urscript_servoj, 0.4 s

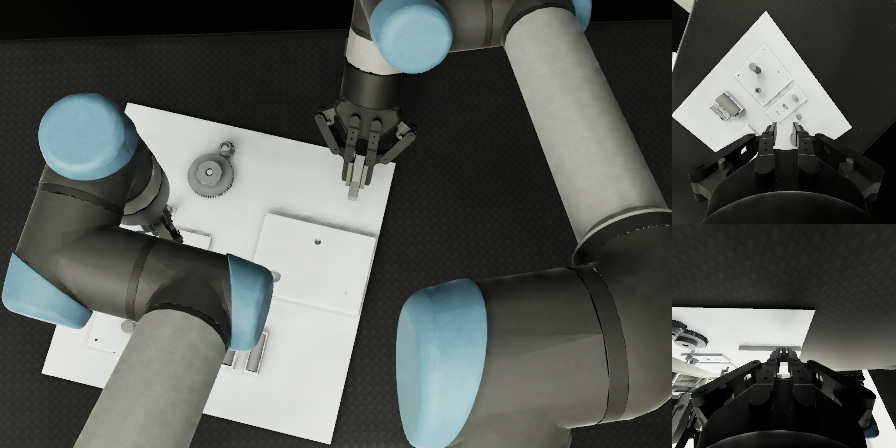R joints -175 -44 68 -74 -77 15, 567 -9 66, -64 16 -75, -25 -97 0, 11. L joints -198 -83 116 -123 -90 -140, 498 235 145, 0 0 -100, 84 55 0, 26. Camera 246 34 1099, 24 -1 -97, -5 -100 0
servoj([-3.0530, -0.7626, 1.1873, -1.2957, -1.3461, 0.2630]) # right
rq_move(221) # right
servoj([-3.4495, -1.4542, 2.0275, -2.1463, -1.5693, -2.4518]) # left
rq_move(176) # left

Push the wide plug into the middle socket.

servoj([-2.9738, -0.8859, 1.3198, -1.4470, -1.0842, 0.6474]) # right
rq_move(254) # right
